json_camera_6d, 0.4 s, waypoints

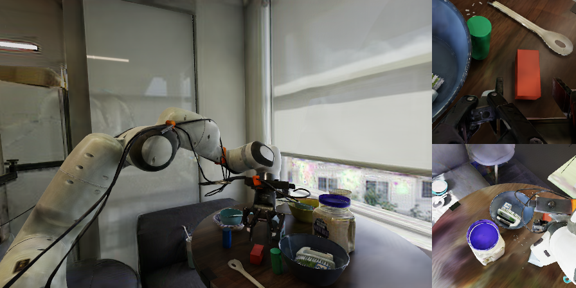R 140 305 665, -23 82 -53, -93 -3 37, 57. Camera 397, -2 -100 -6
{"arm": {"position": [0.140, 0.305, 0.665], "rotation": [-0.287, -0.579, -0.763, -0.929, -0.026, 0.369], "gripper": 0.057}}

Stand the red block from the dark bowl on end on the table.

{"arm": {"position": [0.128, 0.332, 0.651], "rotation": [-0.325, -0.593, -0.737, -0.911, -0.014, 0.413], "gripper": 0.057}}
